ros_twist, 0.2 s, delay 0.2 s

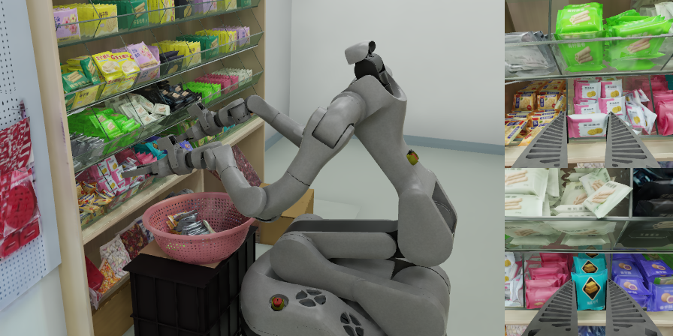R 776 -240 163, 88 -1 -47, -1 -100 0, 52. L 756 69 150, 95 1 -30, 0 -100 -6, 69. Base. Camera -347 1677 858, 35 -87 -34, -93 -37 0

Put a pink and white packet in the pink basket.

right_twist: {linear: {x: 0.000, y: 0.000, z: 0.000}, angular: {x: 0.00, y: 0.00, z: 0.00}}
right_gripper: {position: 0.049}
left_twist: {linear: {x: -0.277, y: 0.026, z: -0.153}, angular: {x: 0.05, y: 0.12, z: -0.26}}
left_gripper: {position: 0.067}
cmd_vel: {linear: {x: 0.000, y: 0.000}, angular: {z: 0.00}}
